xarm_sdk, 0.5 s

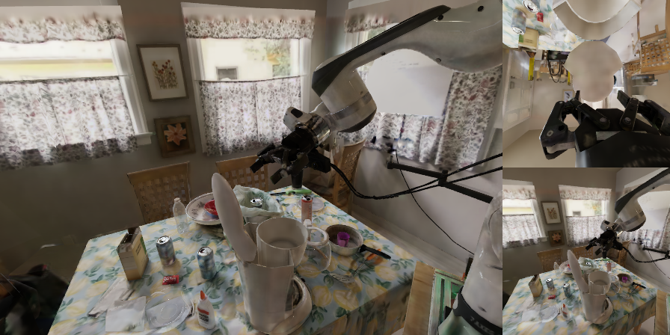R 480 171 504, 26 86 -44, -96 29 0, 88. Camera 158 552 722, 63 -68 -36, -75 -66 -7
arm.set_servo_cartesian([479.6, 171.0, 504.4, 179.8, 64.2, -107.2])
arm.set_gripper_position(849)

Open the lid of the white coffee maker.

finish()
